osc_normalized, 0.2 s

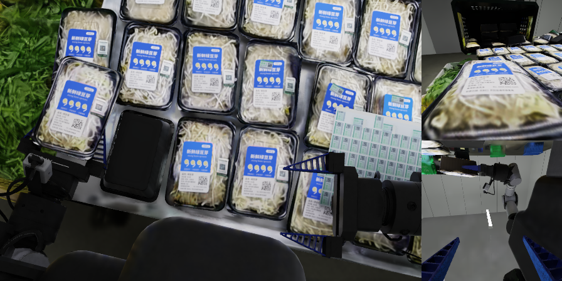R 219 -121 274, -14 99 0, -99 -14 0, 103. L 292 281 147, 99 -9 -7, -9 -100 1, 99. Camera 143 -12 1122, 17 4 -98, 21 -98 0

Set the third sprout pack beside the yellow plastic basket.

[0.000, 0.000, 0.000, 0.000, 0.000, 0.000, -1.00, -0.062, 0.044, -0.005, -0.002, 0.012, 0.020, -0.80]
